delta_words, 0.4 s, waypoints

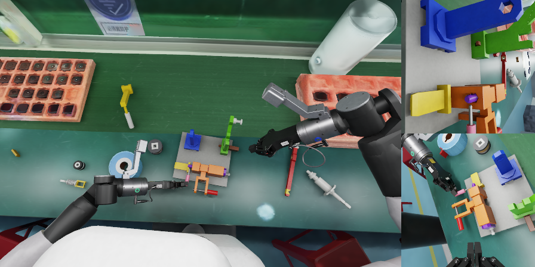R 147 576 155, -66 74 -10, 42 47 78, 0. L -60 776 79, 87 49 9, 50 -86 -10, 11. Camera 841, 0 94 33, 100 0 0

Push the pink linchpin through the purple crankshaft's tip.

R right 0 L right 2 away 5 tipaway 0 close 11
